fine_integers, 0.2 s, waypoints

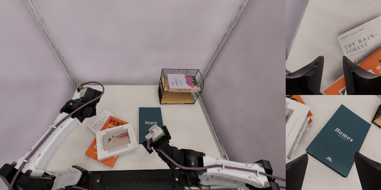R 180 -77 209, 83 44 -34, 53 -81 26, 81. L 297 301 245, 57 50 -66, 43 -86 -28, 36. Camera -68 1 836, 64 -4 -77, -2 -100 3
17958,-7671,20899,-23060,-9227,-17281,8089,29718,30082,24460,-24847,-4294,-9823,3588

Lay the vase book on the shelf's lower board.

15778,-5336,21211,-23097,-11862,-18699,8224,29713,30087,24470,-24844,-4298,-9826,3608
